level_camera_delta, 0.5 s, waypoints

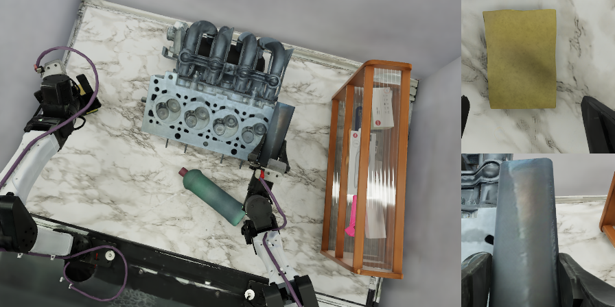R 112 878 153, 31 -10 95, 95 -1 -31, 50. L -459 984 295, -27 73 63, 93 1 38, 87. Camera 1072, 0 99 14, 100 0 0

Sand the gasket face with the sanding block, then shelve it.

R501533520505494502480 L500500500500500500500
